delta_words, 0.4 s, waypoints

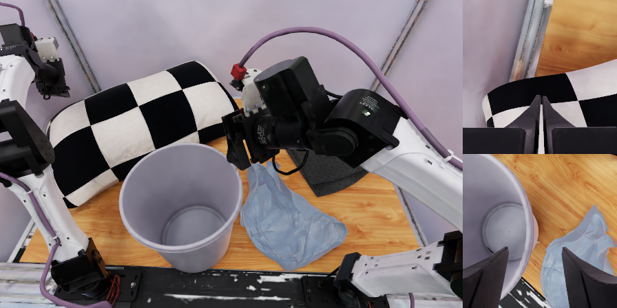R 22 396 326, -55 63 55, 77 11 63, 56. L -528 509 654, -17 70 69, 98 3 21, 0. Camera 712, 0 78 62, 100 -1 0

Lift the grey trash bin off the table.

R left 1 down 8 near 13 cw 1 open 1 L left 17 down 1 away 8 tipnear 1 ccw 2 tipleft 1
